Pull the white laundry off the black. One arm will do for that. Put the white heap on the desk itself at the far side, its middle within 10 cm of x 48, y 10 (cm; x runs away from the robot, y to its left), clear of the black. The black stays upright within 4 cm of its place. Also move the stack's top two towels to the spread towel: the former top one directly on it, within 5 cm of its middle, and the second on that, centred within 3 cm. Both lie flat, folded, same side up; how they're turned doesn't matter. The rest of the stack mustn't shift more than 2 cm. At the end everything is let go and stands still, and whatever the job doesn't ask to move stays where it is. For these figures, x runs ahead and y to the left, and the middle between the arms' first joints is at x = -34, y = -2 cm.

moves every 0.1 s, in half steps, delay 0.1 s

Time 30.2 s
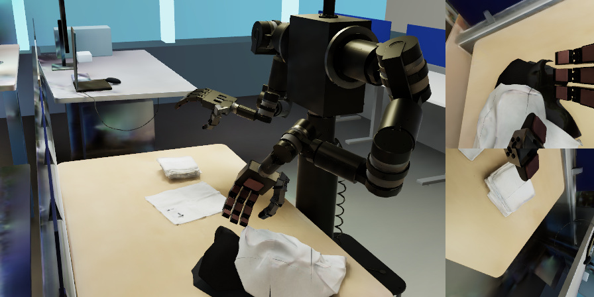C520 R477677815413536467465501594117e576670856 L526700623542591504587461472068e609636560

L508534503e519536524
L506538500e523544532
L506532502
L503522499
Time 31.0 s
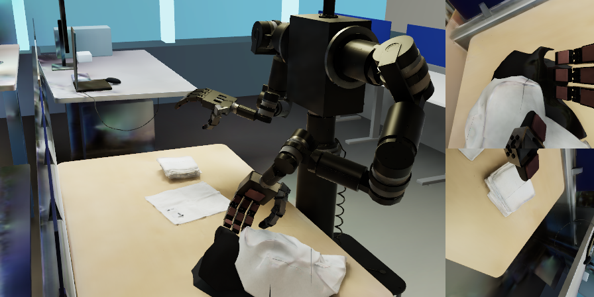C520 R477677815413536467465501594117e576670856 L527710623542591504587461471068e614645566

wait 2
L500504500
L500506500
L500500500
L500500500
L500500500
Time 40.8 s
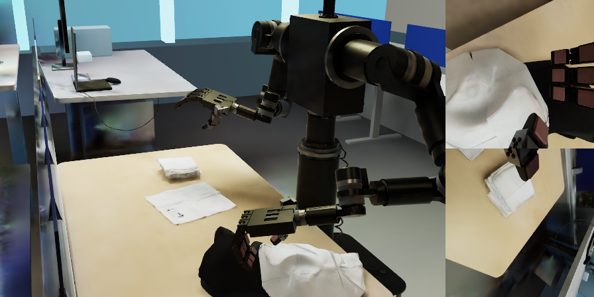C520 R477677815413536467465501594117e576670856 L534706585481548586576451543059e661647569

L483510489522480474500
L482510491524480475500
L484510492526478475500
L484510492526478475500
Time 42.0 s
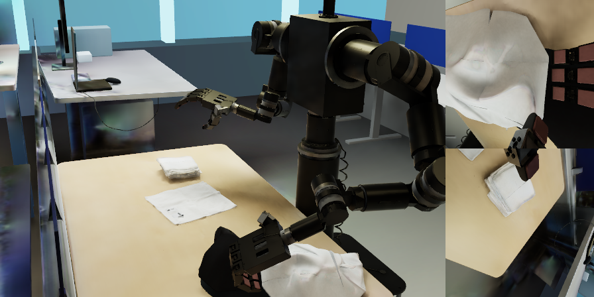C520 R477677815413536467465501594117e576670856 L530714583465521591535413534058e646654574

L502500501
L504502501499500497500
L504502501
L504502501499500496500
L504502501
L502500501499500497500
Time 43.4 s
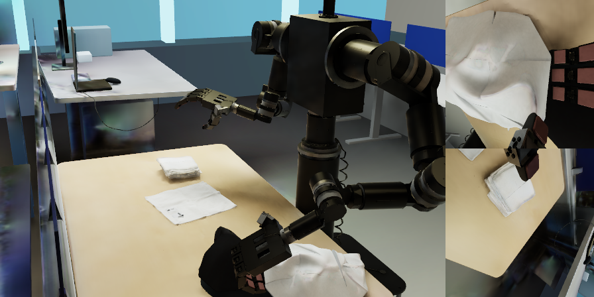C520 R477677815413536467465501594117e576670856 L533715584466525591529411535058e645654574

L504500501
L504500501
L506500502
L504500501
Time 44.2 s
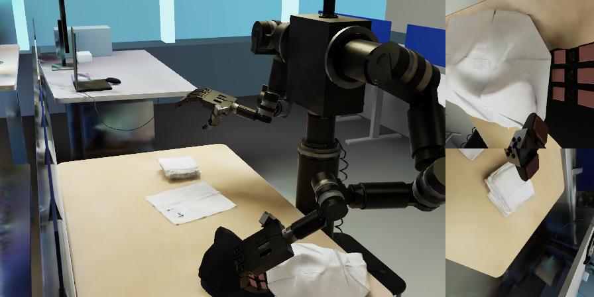C520 R477677815413536467465501594117e576670856 L535715585466525591528411535058e647654575

hold
L502502501
L502504501
L502504501
L504504501
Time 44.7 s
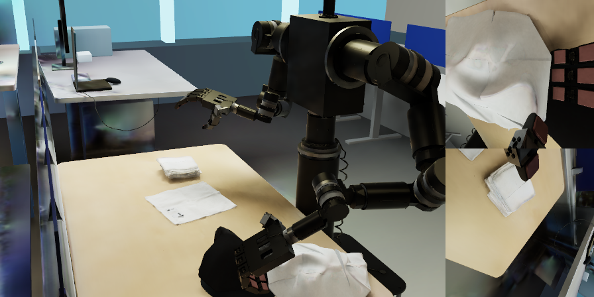C520 R477677815413536467465501594117e576670856 L535716584466525591528411535058e647654575

L503504503
L501504503
L502504501
L504504501
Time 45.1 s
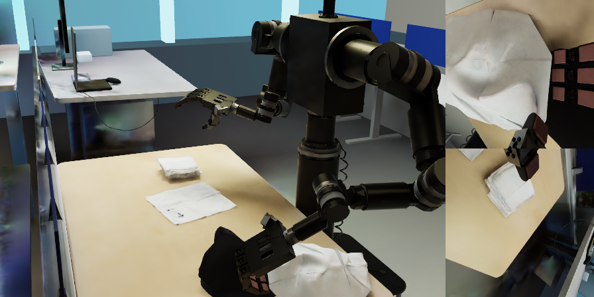C520 R477677815413536467465501594117e576670856 L536716585466525591528411535058e648654575

L504504501
L502504501
L502504501
L502504501
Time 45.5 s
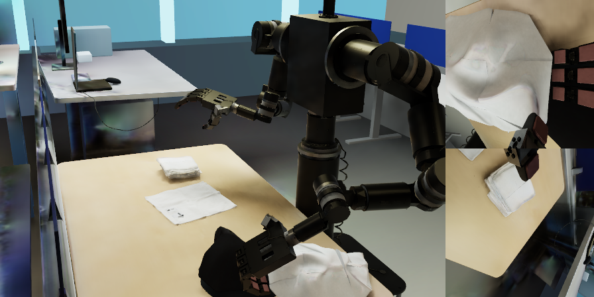C520 R477677815413536467465501594117e576670856 L536717585466525591528411535058e648654575

L502504501
L504504501
L504502501
L500500500
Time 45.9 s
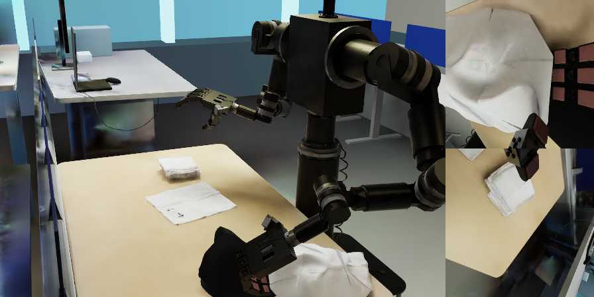C520 R477677815413536467465501594117e576670856 L537718585466525591528411535058e648654575

hold
L500498500
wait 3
L498494499501504498500
L499488497501508496500
L501488496504512495500
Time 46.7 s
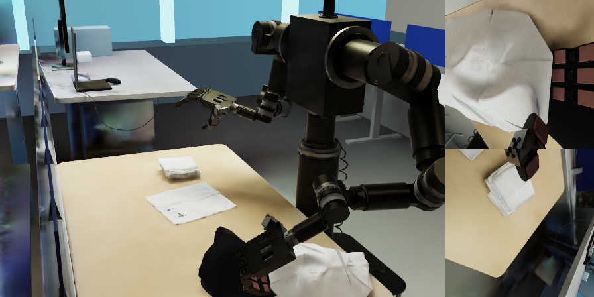C520 R477677815413536467465501594117e576670856 L537718585468525591528410534058e648654575

L506492496504516495500
L510494497503512497500
L515498501503506497500
L510500502
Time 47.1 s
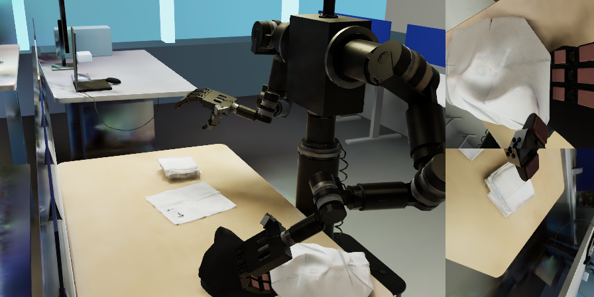C520 R477677815413536467465501594117e576670856 L539716585478523595528408529058e644651570

hold
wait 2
L500502500
L500504500
L500504500
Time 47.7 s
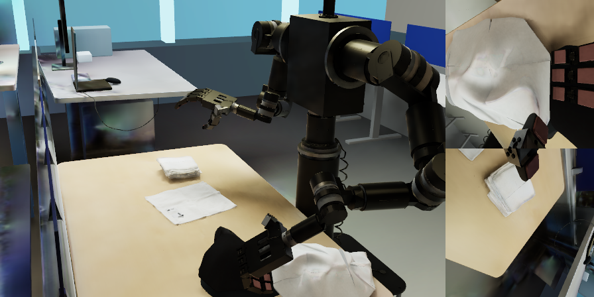C520 R477677815413536467465501594117e576670856 L540716585479523595527408528058e644651570

hold
L500504500
L500504500
L500504500
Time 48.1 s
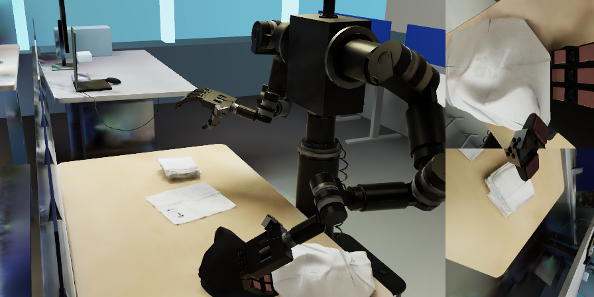C520 R477677815413536467465501594117e576670856 L540717585479523595527408528058e644651570

hold
L500504500
L500506500
L500504500
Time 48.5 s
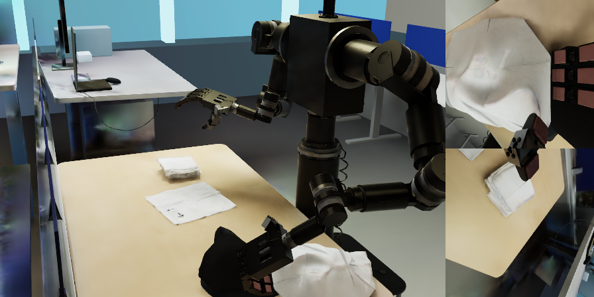C520 R477677815413536467465501594117e576670856 L540718585479523595527408528058e644651570

L500500500
hold
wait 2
L500498500498500495500
L502496501496500488500
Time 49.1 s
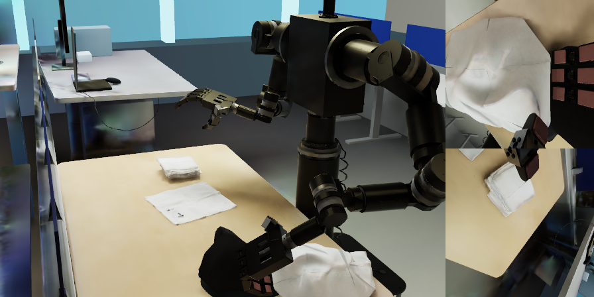C520 R477677815413536467465501594117e576670856 L540718585479523595526408528058e644651570

L504496501498500493500
L508498503
L514500503
L514500503
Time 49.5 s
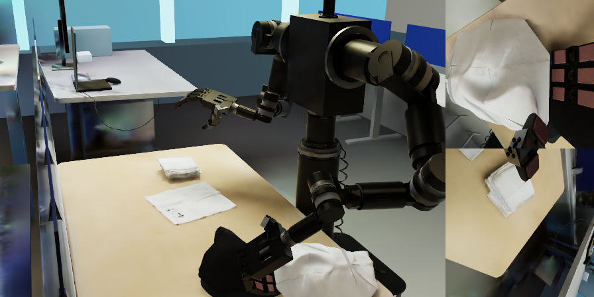C520 R477677815413536467465501594117e576670856 L541717585480525595523407529058e643651570

L506500502
hold
hold
hold
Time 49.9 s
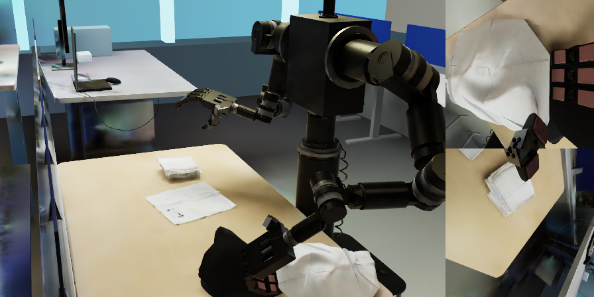C520 R477677815413536467465501594117e576670856 L543717586480525595522407529058e645651570

L494480498497494508500
L489462496496486516500
L502462507495478526500
L511462517494470534500
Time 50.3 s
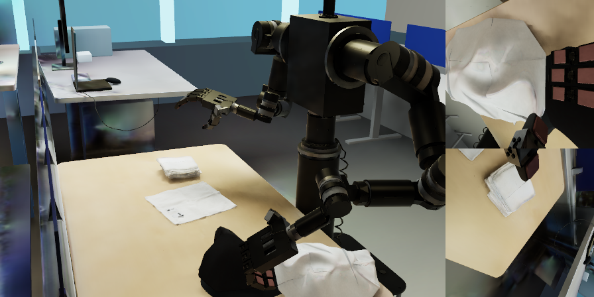C520 R477677815413536467465501594117e576670856 L540711585470524592529410533058e651651573

L525472526496468535500
L526474529496468535500
L523486523494468534500
L519498524497468533500
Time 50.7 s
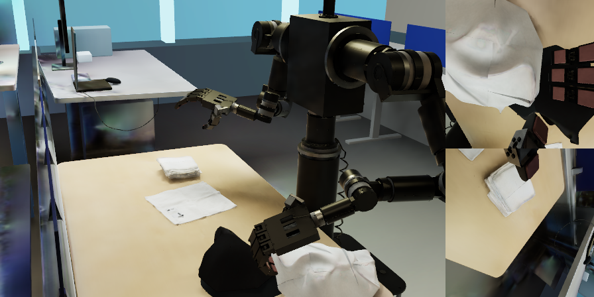C520 R477677815413536467465501594117e576670856 L543703589442516580543423547058e672656593

L518506521500476523500
L513510517500482517500
L506506507499492508500
L503504503
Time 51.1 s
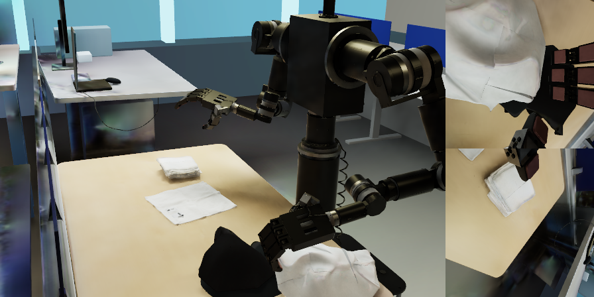C520 R477677815413536467465501594117e576670856 L546704593428506569548432556058e680660617

hold
hold
hold
hold
L500500500500500500523
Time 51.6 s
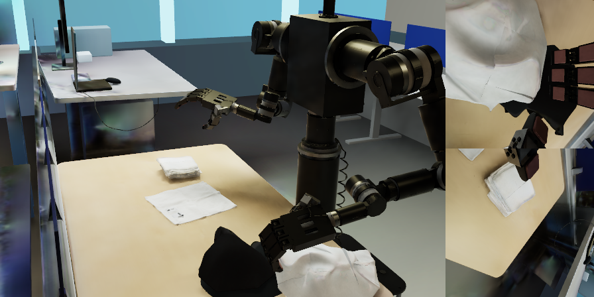C520 R477677815413536467465501594117e576670856 L546704593428506569548432556058e680660617

L500500500500500500523
L500500500500500500506
hold
hold
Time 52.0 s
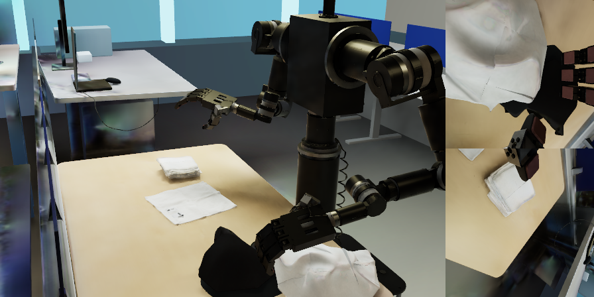C520 R477677815413536467465501594117e576670856 L546704593428506569548432556081e680660617

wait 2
L499520502501502496500
L501540503505502491500
L502540501505502493500
L502534501
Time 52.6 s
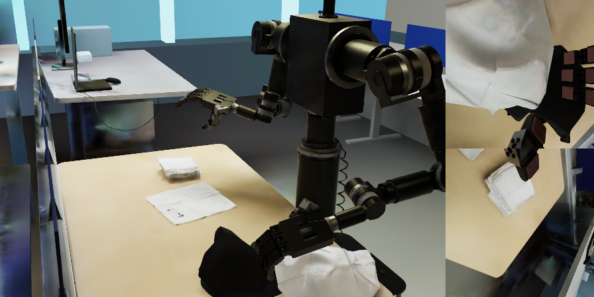C520 R477677815413536467465501594117e576670856 L546709593429507570546429554081e679660615

L502518501
L502504501
hold
hold
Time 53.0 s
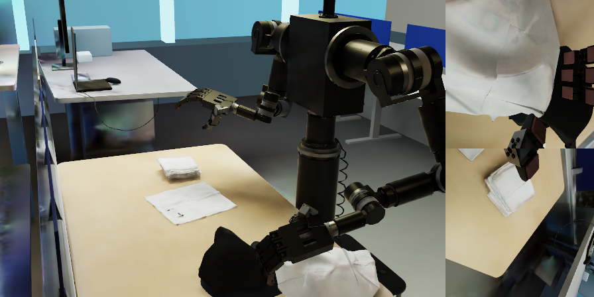C520 R477677815413536467465501594117e576670856 L546713593429507570545429553081e679660614

L500502500
L500504500
L500504500
L500504500
L500504500
L500506500
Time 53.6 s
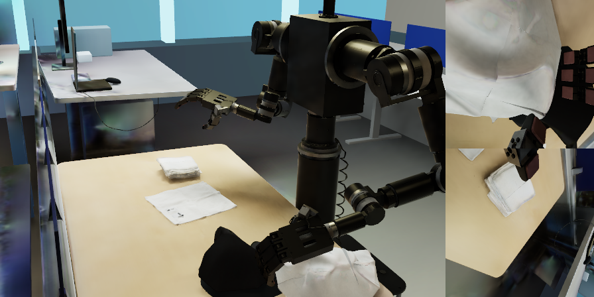C520 R477677815413536467465501594117e576670856 L547714593429507570545429553081e679660614

L500506500
L500504500
L500504500
L500504500
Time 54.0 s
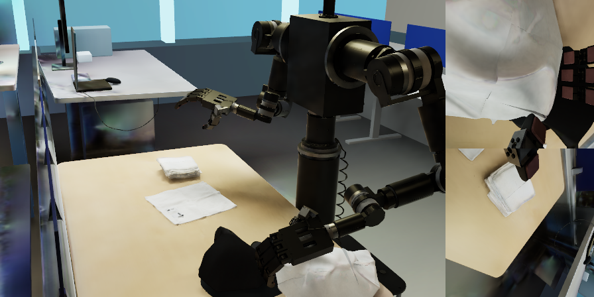C520 R477677815413536467465501594117e576670856 L547715593429507570545429553081e679660613

L500504500
L500504500
L500504500
L500506500
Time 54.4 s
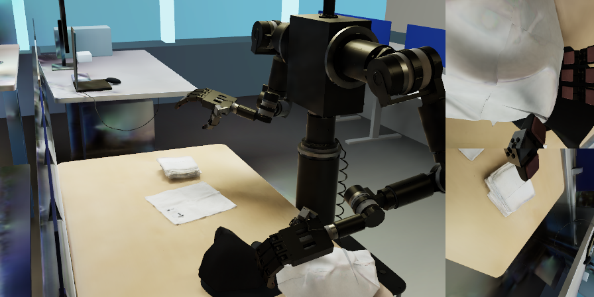C520 R477677815413536467465501594117e576670856 L547715594429507570545429553081e678660613

L500506500
L500504500
L500504500498500499500
L500504500
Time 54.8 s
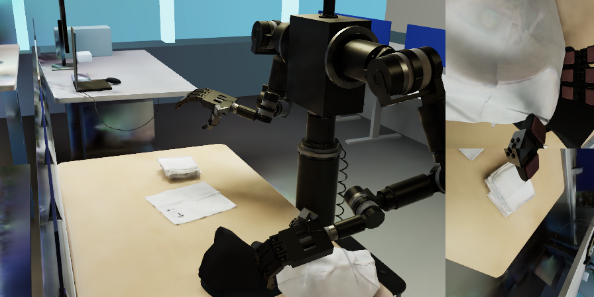C520 R477677815413536467465501594117e576670856 L547716594429507570545429553081e678661613

L500500500
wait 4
L500498500500500500495
L500498500500500500495
L500500500500500500489
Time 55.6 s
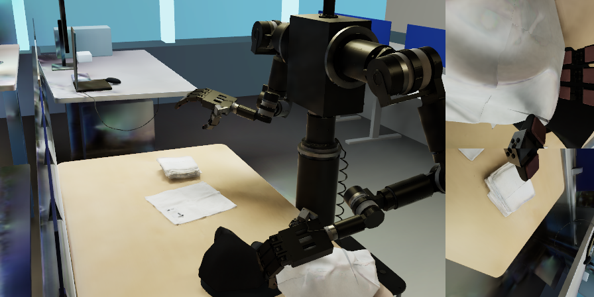C520 R477677815413536467465501594117e576670856 L546716593429508570545429554075e678661613

L500500500500500500489
L500500500500500500489
L500500500500500500489
L500500500500500500489
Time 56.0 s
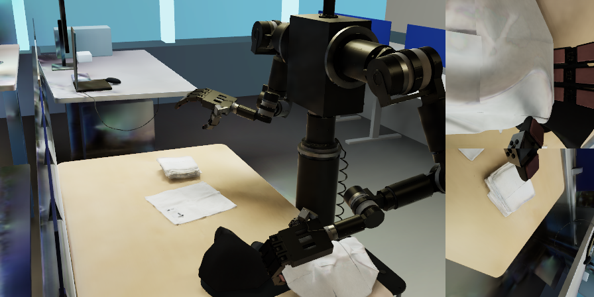C520 R477677815413536467465501594117e576670856 L546716593429508570545429554052e678661613

L500500500500500500489
L500500500500500500489
L500500500500500500489
L500500500500500500490
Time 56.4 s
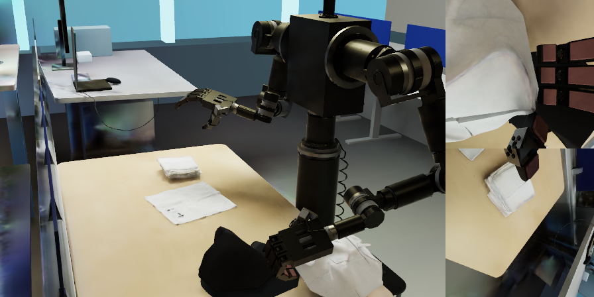C520 R477677815413536467465501594117e576670856 L546716593429508570545429554026e678661613

L500500500500500500489
L500500500500500500495
L500500500500500500492
hold
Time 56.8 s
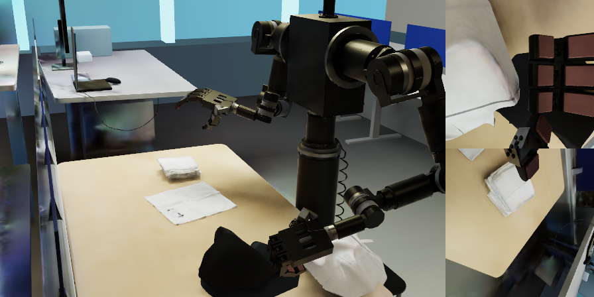C520 R477677815413536467465501594117e576670856 L546716593429508570545429554002e678661613

L500500500500500500496
L500500500500500500495
hold
hold
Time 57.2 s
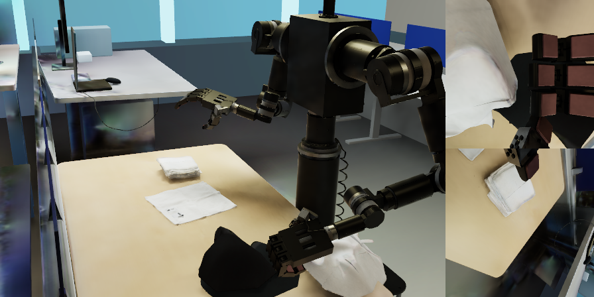C520 R477677815413536467465501594117e576670856 L546716593429508570545429554000e678661613

hold
hold
L500502500
hold
L500502500
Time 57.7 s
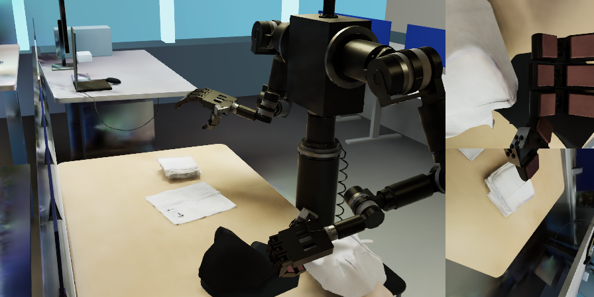C520 R477677815413536467465501594117e576670856 L547717593429508570545429554000e678661613

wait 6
L500482500498504495540
L501464498498506489540
L505444493494510481540
L507432494492516476540
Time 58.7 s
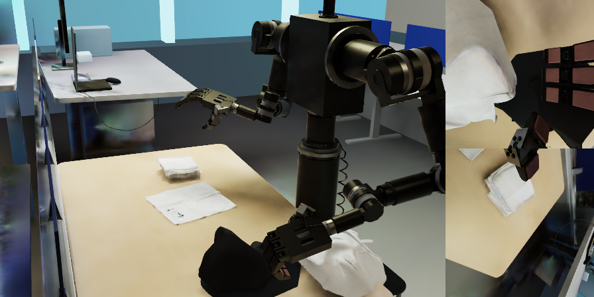C520 R477677815413536467465501594117e576670856 L547712594433514573542426553051e677660611

L518440492489518471534
L531454492488522464517e466492424
L539466493487524459500
L543474494485526458500
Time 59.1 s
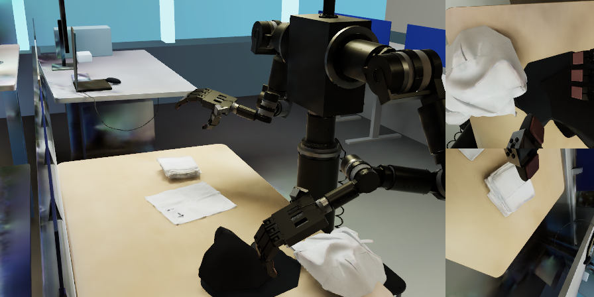C520 R477677815413536467465501594117e576670856 L552702593449533579531421553095e673659600

L547478494485528458500
L547478494485526458500
L526492493488522464500
L510506495490520469500
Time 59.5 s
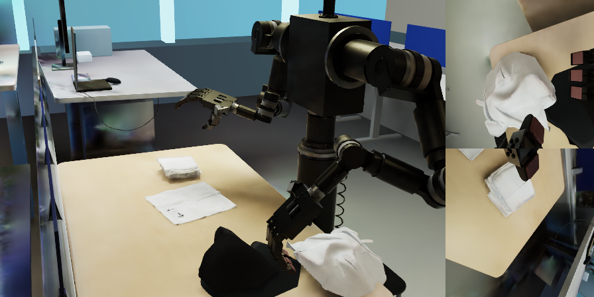C520 R477677815413536467465501594117e576670856 L565698592484555582513419557095e657655581

L502514501493514478500
L493516502497508486500
L497510501498504493500
hold
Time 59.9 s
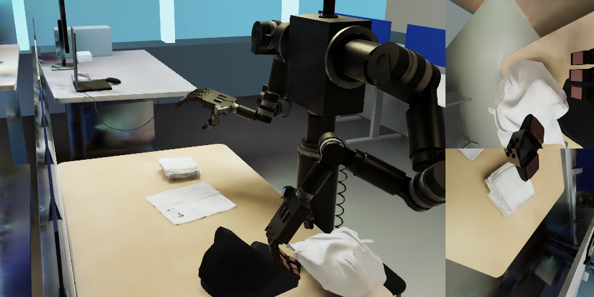C520 R477677815413536467465501594117e576670856 L566701592501560580505420560095e644656578

hold
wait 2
L506516489499508504505
L510532478499514508505
L516540478502512507500
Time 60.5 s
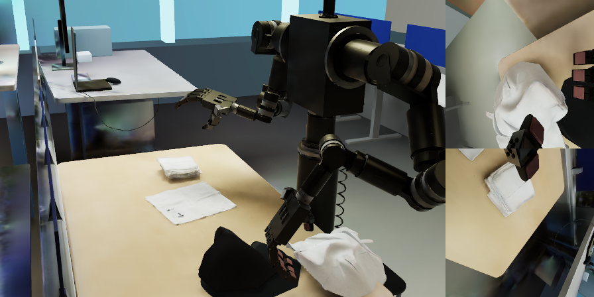C520 R477677815413536467465501594117e576670856 L566704590504561579510421560099e647656577

L516546478500510506500
L513542488
L509534499
L502518501
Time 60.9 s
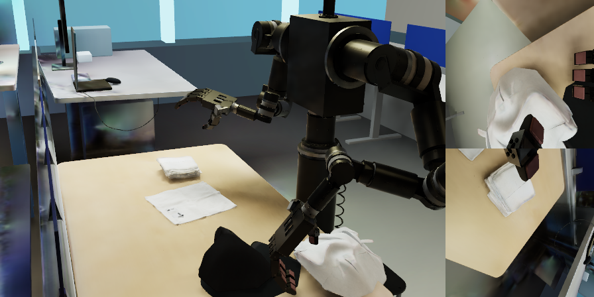C520 R477677815413536467465501594117e576670856 L568712587506561579517421559099e654654577

L502504501
hold
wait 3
L502502501
L502502501501502498500
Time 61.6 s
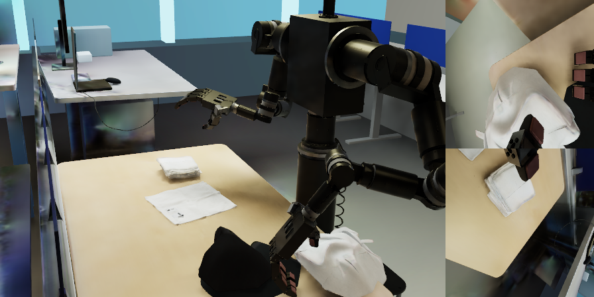C520 R477677815413536467465501594117e576670856 L569714587506561579517421559099e655655578

L502504501
L502504501
L504504501
L504504501
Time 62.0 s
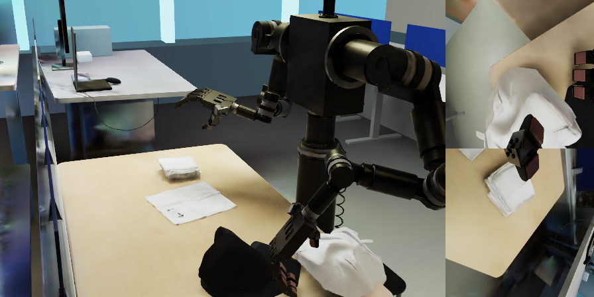C520 R477677815413536467465501594117e576670856 L569714587507561579517421559099e655655578

L504504501501500498500
L504504499
L504504501
L504504501501500498500
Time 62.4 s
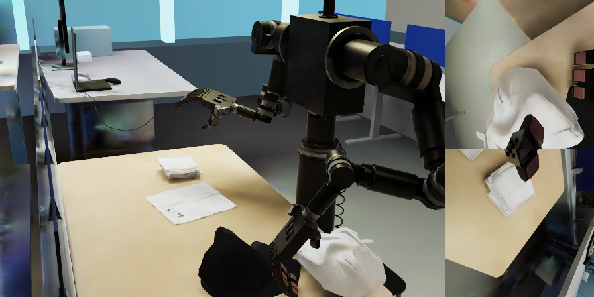C520 R477677815413536467465501594117e576670856 L570715587507561579516421559099e655655578

L504504501
L504504501
L506504502501502498500
L506506502499502496500
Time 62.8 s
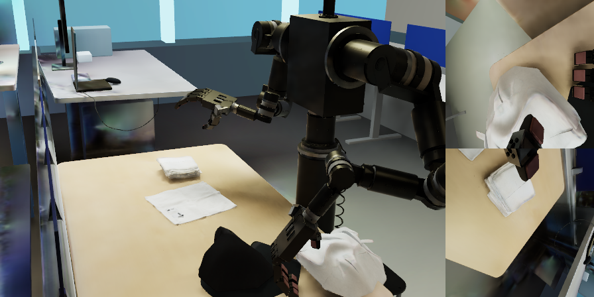C520 R477677815413536467465501594117e576670856 L570716587507560579516421559099e656655578

L504504501
L500500500
hold
hold
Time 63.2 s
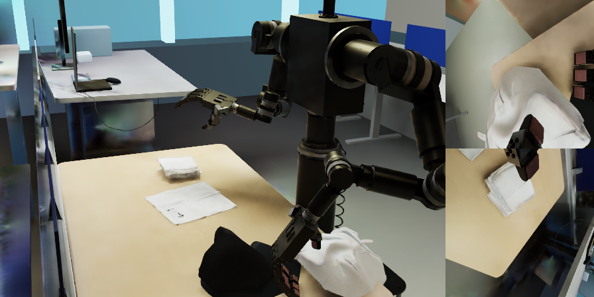C520 R477677815413536467465501594117e576670856 L571716588509560579515421559099e655655578

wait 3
L505500504499498497500
L509498505498498493500
L507498505499500491500
L507498505499500491500
L503500503
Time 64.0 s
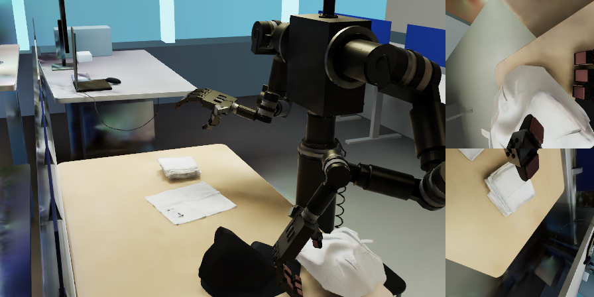C520 R477677815413536467465501594117e576670856 L573716588512561579510420560099e653656578

hold
hold
hold
L500496500500500494500
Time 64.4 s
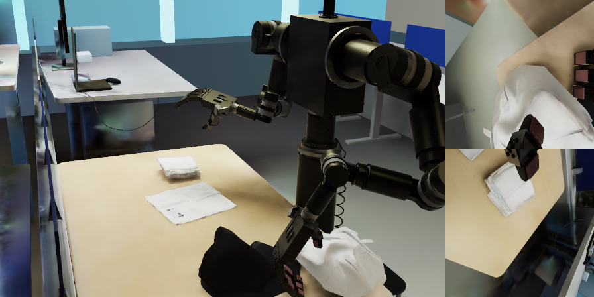C520 R477677815413536467465501594117e576670856 L573716589512561579509420560099e652656578

L499492502500500487500
L499492504500500489500
L501494504500500489500
L501498503500500494500
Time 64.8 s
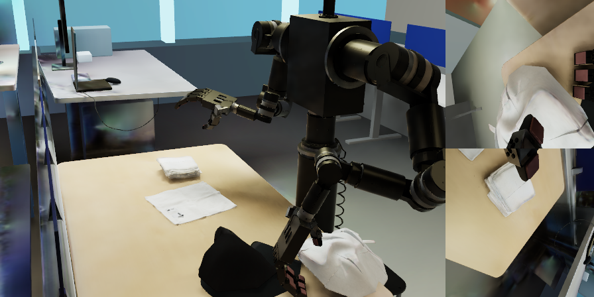C520 R477677815413536467465501594117e576670856 L574715589517559579502420560099e646656578

hold
hold
hold
L504502499499500508500
L511506500500502517500
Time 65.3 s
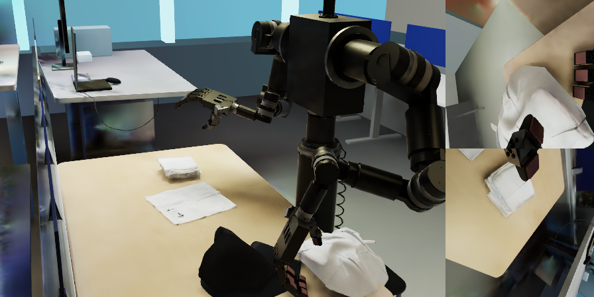C520 R477677815413536467465501594117e576670856 L573715589517559579502420560099e646656578

L517508500501502520500
L522508499503500520500
L520508499501498520500
L518508498500498517500
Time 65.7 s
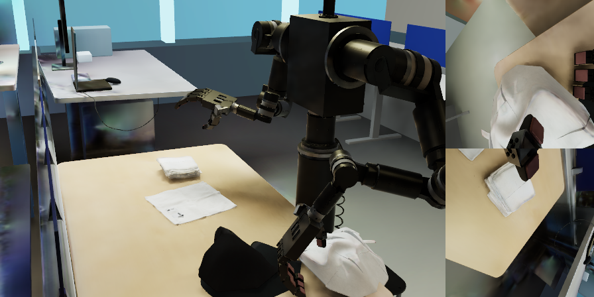C520 R477677815413536467465501594117e576670856 L576716589508560579515421559099e660654578

L515506499502500507500
L506504500
hold
hold
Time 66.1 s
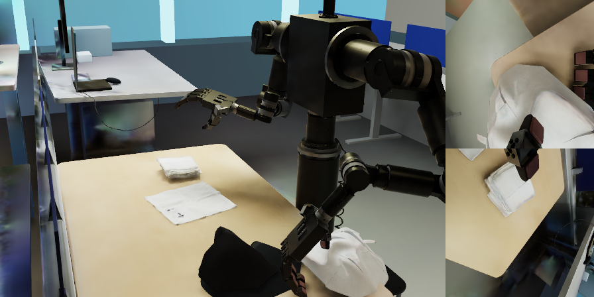C520 R477677815413536467465501594117e576670856 L578717589504560580519421559099e667652579

hold
hold
L500500500500500500495
L500500500500500500495
L500500500500500500492
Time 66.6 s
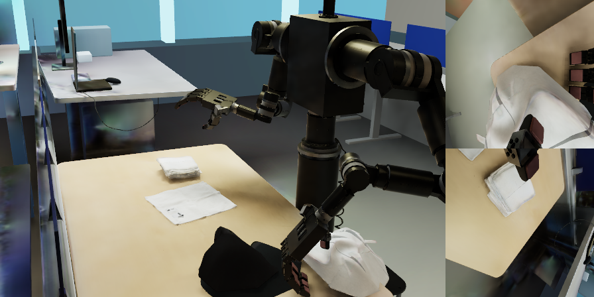C520 R477677815413536467465501594117e576670856 L578717589504560580519421559094e667652579

L500500500500500500491
hold
hold
hold
